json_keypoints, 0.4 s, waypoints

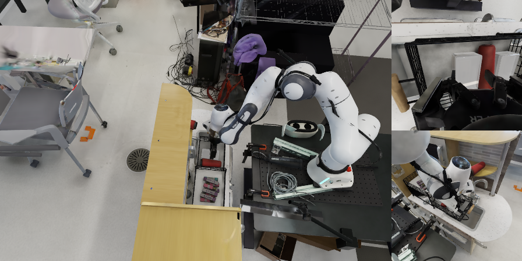R 561 -85 81, 5 29 -95, -1 96 29, 69. Camera 572 594 1469, 6 -51 -86, -99 -12 0
{"arm": {"points": [555.1, -120.2, 196.0, 561.7, -127.6, 68.4, 560.4, -42.6, 94.3]}}

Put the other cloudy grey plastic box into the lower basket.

{"arm": {"points": [556.1, -117.1, 195.3, 562.3, -120.1, 67.5, 560.1, -36.1, 96.3]}}
